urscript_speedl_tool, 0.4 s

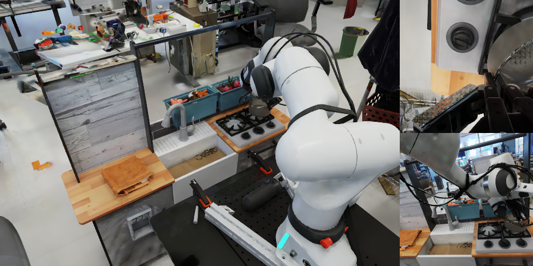R 345 864 1234, 19 97 15, -66 1 75, 7. Camera 1072, 0 64 77, 100 0 0

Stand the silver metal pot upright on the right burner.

speedl(in_tool([-0.001, -0.001, -0.001, -0.02, 0.00, 0.00]), a=5)
rq_move(169)
